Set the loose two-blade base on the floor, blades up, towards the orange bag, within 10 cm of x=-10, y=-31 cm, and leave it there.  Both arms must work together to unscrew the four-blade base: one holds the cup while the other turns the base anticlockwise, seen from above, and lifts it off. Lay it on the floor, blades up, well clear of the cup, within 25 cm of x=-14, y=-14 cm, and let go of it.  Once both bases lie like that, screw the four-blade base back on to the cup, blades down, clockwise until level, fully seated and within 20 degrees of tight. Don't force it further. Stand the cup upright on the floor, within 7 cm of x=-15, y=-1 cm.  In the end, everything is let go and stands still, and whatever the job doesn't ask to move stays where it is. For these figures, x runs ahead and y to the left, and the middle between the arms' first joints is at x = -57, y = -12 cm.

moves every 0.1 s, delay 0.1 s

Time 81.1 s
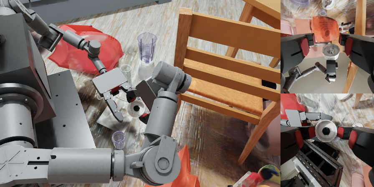C549 R497714406466585541555553435059e507628299 L487737411553526419585490552106e371678523

L454586495511512510500e515509480
L458567497508510509500e512507483
L472540498505507505500e508504489
L488515498502503502500e503502495
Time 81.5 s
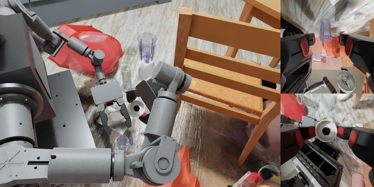C549 R497714406466585541555553435059e507628299 L467771409533544417594496535106e377682516

L498502500
hold
hold
hold
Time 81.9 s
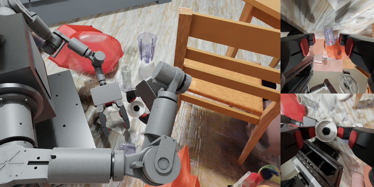C549 R497714406466585541555553435059e507628299 L467771408533544417594496535106e377682515

hold
hold
hold
hold
